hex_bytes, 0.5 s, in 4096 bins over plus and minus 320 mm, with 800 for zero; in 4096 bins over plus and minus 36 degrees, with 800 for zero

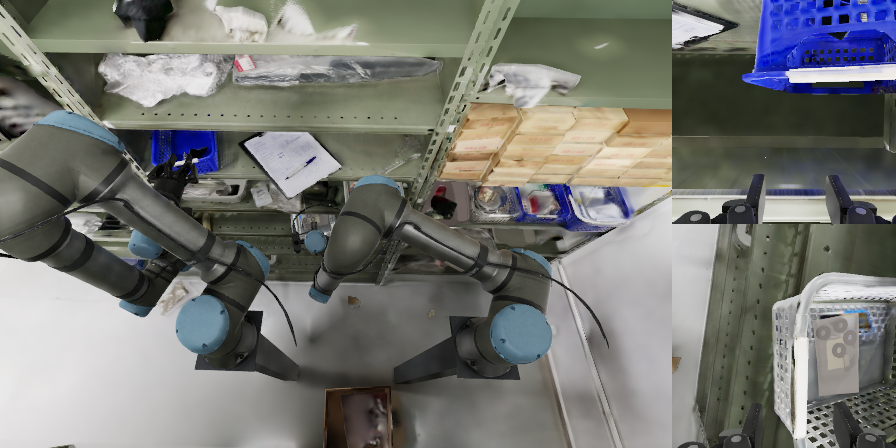R -97 1284 628, -8 87 49, -15 -50 86, 51. L -468 757 635, 1 12 99, -100 0 1, 44. Camera 1442, 0 88 48, 100 1 0

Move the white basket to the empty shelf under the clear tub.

done
